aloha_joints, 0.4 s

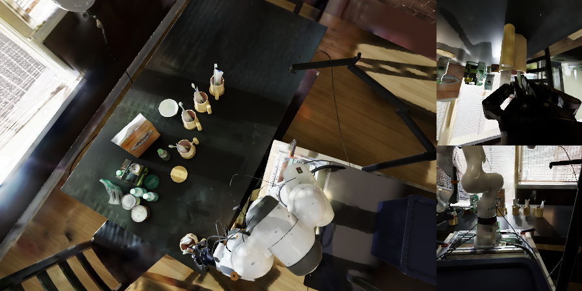R joints 45 26 16 -139 -120 124 156, 374 402 129, 85 14 -50, -21 98 -8, 20. Camera 321 139 1337, 8 -23 -97, -95 -32 0
[0.790, 0.447, 0.271, -2.434, -2.093, 2.170, 2.720, 0.23]

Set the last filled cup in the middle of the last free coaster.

[0.795, 0.428, 0.295, -2.468, -2.075, 2.135, 2.726, 0.36]
